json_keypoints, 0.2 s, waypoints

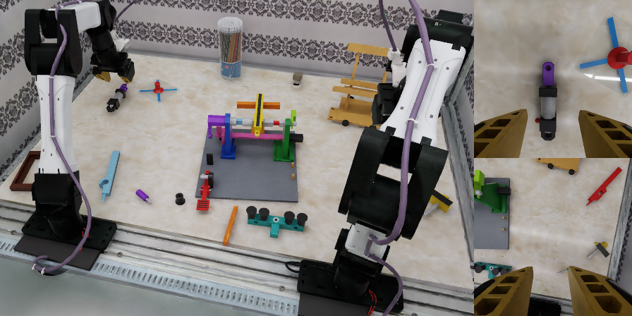R 234 -336 247, 41 7 -91, 18 -98 0, 35. L 486 404 74, 24 3 -97, 6 -100 -1, 52. Camera -433 -181 755, 69 17 -70, 23 -97 -1
{"right": {"points": [184.7, -344.3, 356.4, 229.4, -308.7, 247.3, 239.3, -362.4, 247.5]}, "left": {"points": [457.4, 400.0, 190.7, 488.6, 367.8, 73.8, 484.0, 439.2, 74.8]}}

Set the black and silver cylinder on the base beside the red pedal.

{"right": {"points": [185.2, -344.1, 357.0, 229.8, -308.0, 248.0, 239.7, -362.7, 248.1]}, "left": {"points": [457.6, 408.0, 178.3, 491.4, 375.8, 62.1, 487.6, 447.4, 63.3]}}
